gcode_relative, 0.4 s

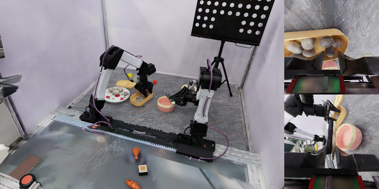R 245 -119 104, 30 94 -17, 33 -27 -91, 32. L 345 72 34, 22 3 -97, 93 -31 20, 50. Camera -778 -256 817, 79 26 -56, 32 -95 0

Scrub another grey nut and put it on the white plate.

T1 G91 G1 X0.0 Y0.0 Z0.0 A0.0 B0.0 C0.0 S0.0
T2 G91 G1 X-0.3 Y-0.3 Z0.2 A0.0 B0.0 C0.0 S49.8
